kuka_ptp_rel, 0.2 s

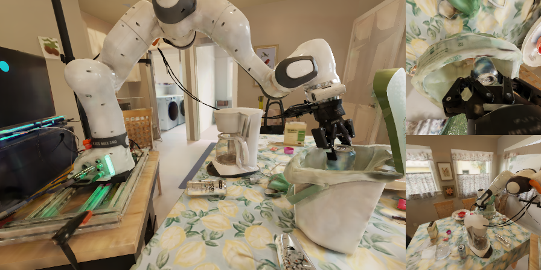R joints 4 44 -23 -90 0 146 69, 728 -235 201, 17 -30 -94, 97 22 10, 65. Camera 268 -629 407, 12 96 -27, 99 -14 -4

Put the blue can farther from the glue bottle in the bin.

PTP_REL {A1 0.11, A2 0.07, A3 -0.13, A4 -0.06, A5 -0.19, A6 0.20, A7 0.23}
GRIP(70.9)
